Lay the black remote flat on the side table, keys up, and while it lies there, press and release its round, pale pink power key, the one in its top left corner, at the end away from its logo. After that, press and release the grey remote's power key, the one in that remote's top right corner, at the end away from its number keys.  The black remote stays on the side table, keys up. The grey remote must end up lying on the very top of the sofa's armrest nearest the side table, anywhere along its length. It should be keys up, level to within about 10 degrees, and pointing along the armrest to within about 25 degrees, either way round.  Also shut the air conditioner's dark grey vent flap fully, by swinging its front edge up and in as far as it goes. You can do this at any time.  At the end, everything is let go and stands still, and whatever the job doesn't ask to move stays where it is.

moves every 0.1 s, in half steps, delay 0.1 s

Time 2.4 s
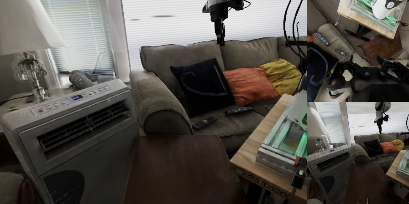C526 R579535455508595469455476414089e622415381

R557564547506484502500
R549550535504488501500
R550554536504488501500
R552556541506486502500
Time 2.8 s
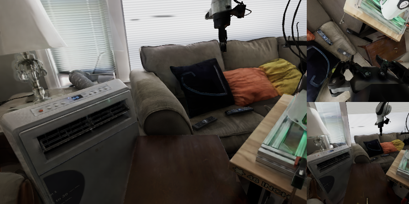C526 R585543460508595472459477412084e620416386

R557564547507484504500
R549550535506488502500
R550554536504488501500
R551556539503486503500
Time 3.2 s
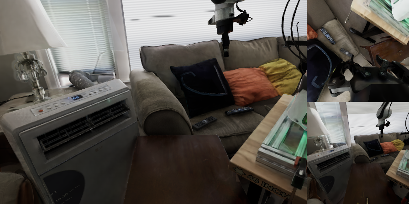C526 R591551466508596475464479409084e617417391

R557564547505484504500
R547550537503488503500
R546554538503490503500
R542556543503488505500
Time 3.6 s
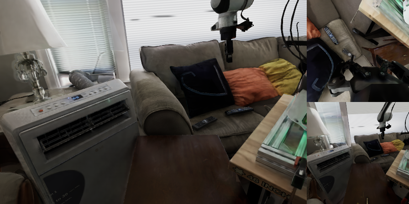C526 R597559471509597477469481407084e614419396

R546562551505488507500
R538548542503490505500
R541552544503490505495
R541556547503490505495
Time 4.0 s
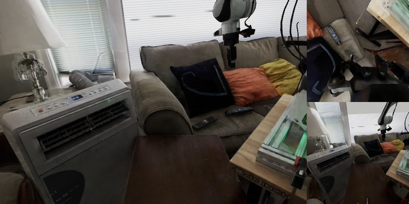C526 R604567476510597479474482405083e611423403

R546564554505488507500
R538550542503490505500
R540554543503490505500
R539558547503490505500
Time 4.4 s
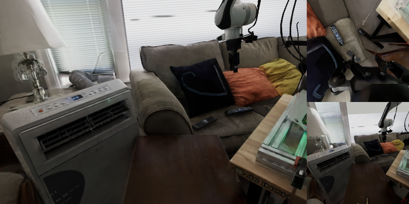C526 R611575482509598482479484404079e609427411

R542564553505488507500
R532552542502490507500
R535556542502490507500
R536560548504488508500
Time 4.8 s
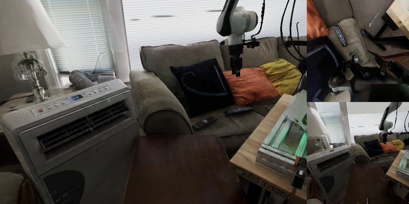C526 R617583488509598484484485402079e608432418

R542566553506488508500
R532554542505490507500
R535558542503490505500
R534560546505490507500
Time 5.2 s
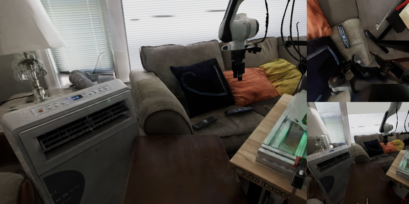C526 R623591493509599486489487401079e609438425

R539566553505488509500
R531554544504490508500
R535558545504490508495
R537562549505490507495
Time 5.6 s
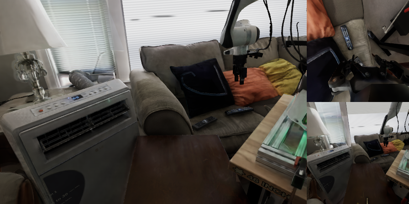C526 R628598498508599488493488401079e611444431

R541568554506488508500
R530554543505490507500
R534558544504490508500
R536562548505490509500
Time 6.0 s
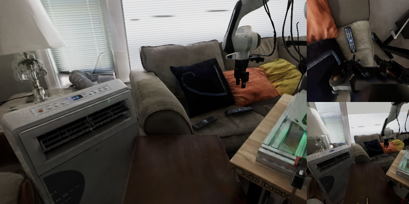C526 R635607504507599490499490401074e615453438

R541568554506488508500
R531556544506492508500
R532564542506490508500
R530570543506488508500
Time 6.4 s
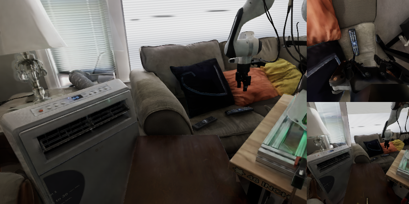C526 R641615510506600492503492400074e620461443

R533580548506486508500
R526564537505490507500
R523572535506490508500
R520580532506488508500
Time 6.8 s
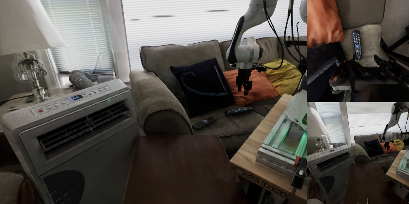C526 R645624514505600494508494401074e624470447

R517586532506488508500
R515572526505490507500
R511568522505490507495
R506560518505490507495
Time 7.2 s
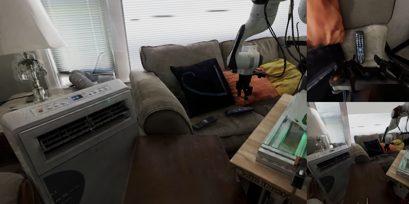C526 R647633516503600496512496401073e627478449

R504552517505490507500
R504546514506492505500
R504538511505492504500
R502532510505492504500
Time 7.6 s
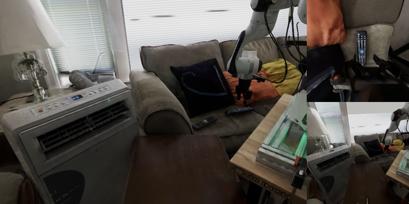C526 R648641518502600498515497401069e629485450

R502528510503494505500
R504526508503494505500
R505526507502494504500
R505526507502494504500
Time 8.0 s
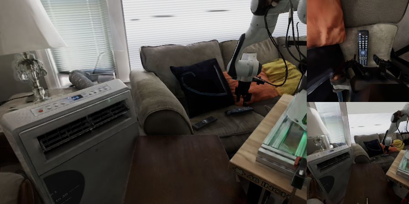C526 R648644518501600498516498401069e630488450

R503520505503494503500
R502514504502494504500
R500508503502494504500
R500504503502496504500
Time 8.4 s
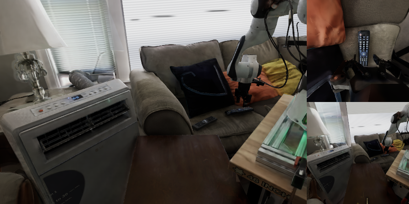C526 R648646519501600499518499402069e631491451

R502504501
R502504501
R503504500
R503504500
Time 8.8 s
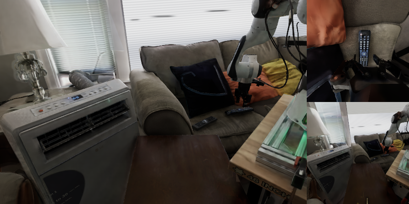C526 R648646519500600499519499402069e632491451

hold
hold
hold
hold
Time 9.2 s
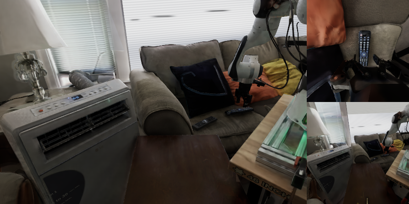C526 R648647519499600500519500402069e633491450

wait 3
R495518496
R492534494500498497500
R491538495
R493542496
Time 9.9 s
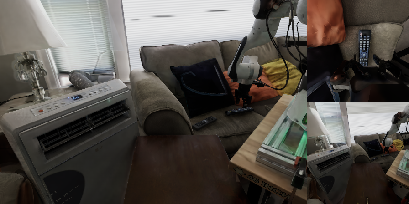C526 R647650518500600499520499402069e633493451

R496538502
R499534504
R501522506
R501520506
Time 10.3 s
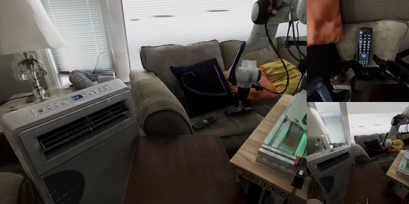C526 R647654517500600499520499402069e633498451

R501518506
R499518504
R500520503
R500522503
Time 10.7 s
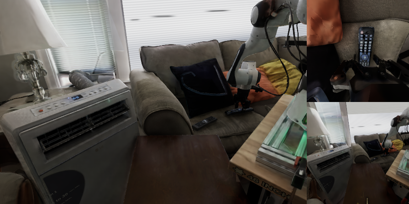C526 R647657518500600500521500402069e633500450

R500516503
R500510503
R500506503
hold
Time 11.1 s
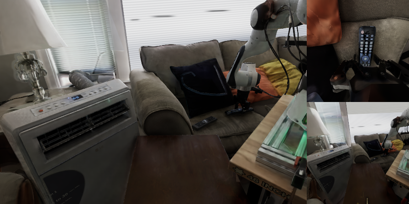C526 R647659518500600500521500402069e633503450

hold
hold
hold
hold
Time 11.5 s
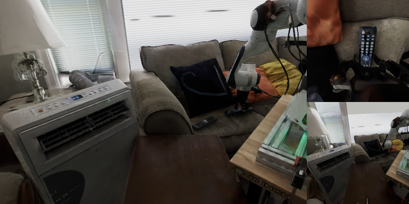C526 R647659518500600500520500402069e633503450

hold
hold
hold
hold
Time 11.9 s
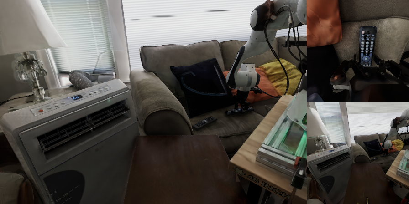C526 R647660518500600500520500402069e632503450

hold
hold
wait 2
R498498499500500500460
R498498499500500500460
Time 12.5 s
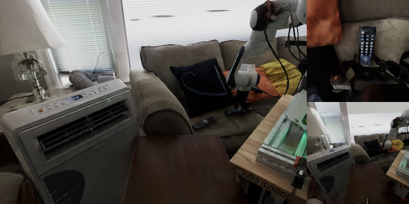C526 R647660518501600500520500402067e632503450

R498498499500500500460
R498498499500500500460
R500498500500500500460
R501498498500500500460
